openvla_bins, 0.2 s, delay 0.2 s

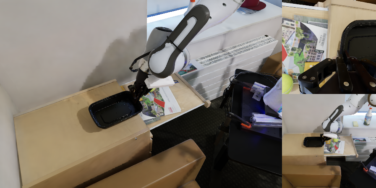R -23 28 921, -31 77 55, -80 10 -59, 11. Camera 762, 0 -69 -72

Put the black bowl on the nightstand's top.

129 135 137 129 128 128 0
